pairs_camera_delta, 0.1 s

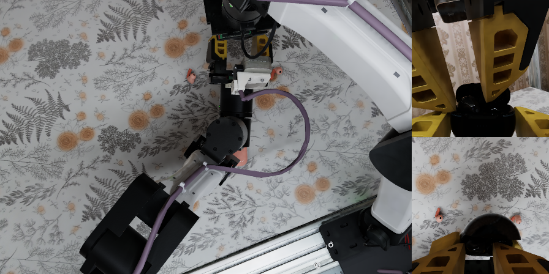R 51 -183 627, 1 -7 100, 99 -15 -2, 22. L 57 -175 652, 5 -99 -10, 99 4 15, 49. Camera 762, 1 -20 -98

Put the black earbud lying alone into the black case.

R: position x=+2 y=-8 z=-20 rotation rx=+0.2 ry=-0.6 rz=+0.1 grip=-1 | L: position x=+0 y=+0 z=-1 rotation rx=+0.2 ry=+0.2 rz=+0.6 grip=-6
